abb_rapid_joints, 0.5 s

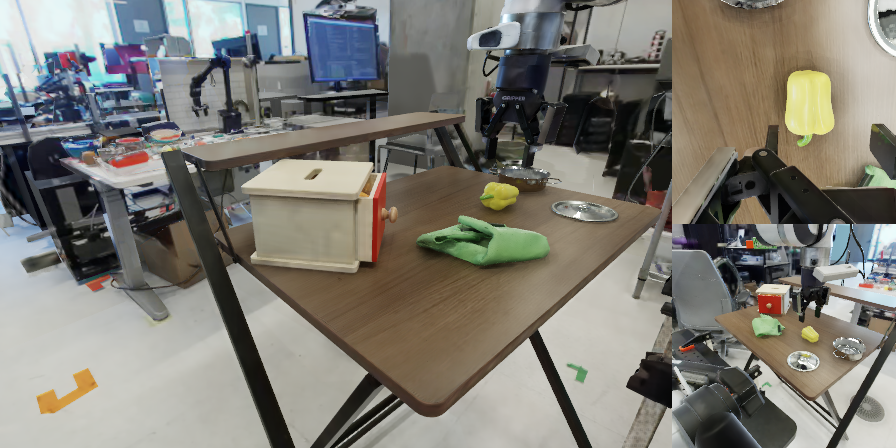R joints -23 34 16 -110 -14 143 -77, 623 -76 89, 2 1 -100, -98 19 -2, 68. Camera 352 568 248, 69 -61 -39, -67 -74 -4
MoveAbsJ [-23.0,33.8,16.2,-110.5,-13.9,143.3,-77.0], vmax, fine, tool0;
g_MoveTo 68.3;

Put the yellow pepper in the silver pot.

MoveAbsJ [-21.9,36.0,15.6,-107.9,-14.8,141.8,-76.4], vmax, fine, tool0;
g_MoveTo 68.2;
